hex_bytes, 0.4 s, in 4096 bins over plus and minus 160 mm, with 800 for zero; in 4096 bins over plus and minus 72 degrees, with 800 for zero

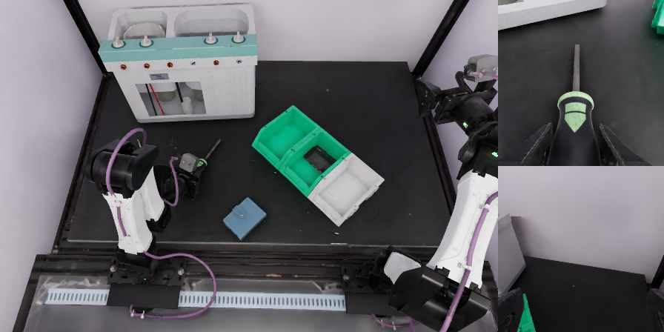R 395 548 494, -22 19 96, 97 1 22, 86. L -167 932 489, 43 44 79, 88 -1 -48, 31. Camera 955, -1 88 47, 100 1 0

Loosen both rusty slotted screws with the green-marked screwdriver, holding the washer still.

8008008008008008000177FD7FB7FE800800800AC8
